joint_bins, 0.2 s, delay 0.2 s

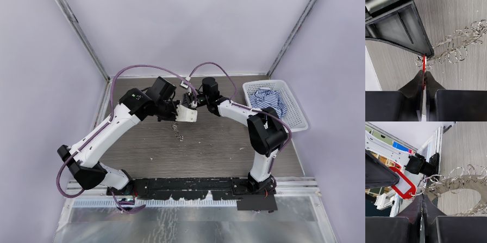R joints 30 110 74 20 -76 40, 282 57 221, -28 96 -6, 56 11 -82, 2. L joints -44 85 95 -67 5 58, 262 74 265, 32 -44 -84, -90 14 -42, 3. Camera -112 15 856, 49 2 -87, 0 -100 -3

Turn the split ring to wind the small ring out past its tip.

128 128 128 128 128 128 0 128 128 128 128 129 128 0
